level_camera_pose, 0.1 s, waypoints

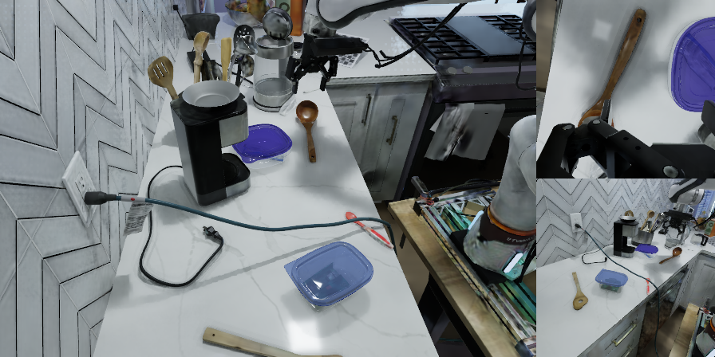R 115 502 964, -9 99 -4, -92 -10 -38, 88. Camera 688, 0 66 76, 100 0 0
R529626491491599496408490462088

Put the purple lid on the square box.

done
